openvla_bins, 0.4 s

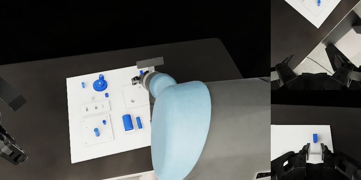R 39 -55 881, -15 -17 97, 97 -19 12, 24. L -273 120 464, 0 55 84, 79 51 -33, 85. Camera 756, -1 -57 -82

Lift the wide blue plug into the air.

128 128 128 128 128 128 71 128 128 128 128 128 128 255
